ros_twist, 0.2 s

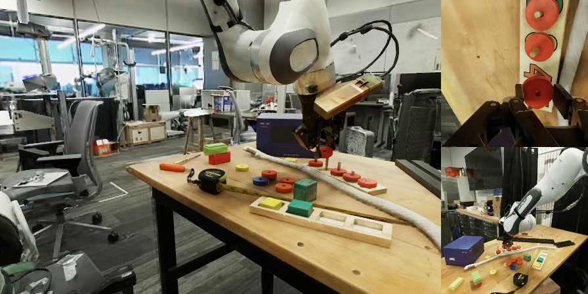R 680 46 68, 45 3 -89, -84 35 -41, 35. Camera 58 -288 220, 64 74 -21, 75 -66 -1

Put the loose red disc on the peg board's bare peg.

twist: {linear: {x: -0.001, y: -0.001, z: -0.002}, angular: {x: 0.00, y: 0.00, z: 0.00}}
gripper: {position: 0.000}
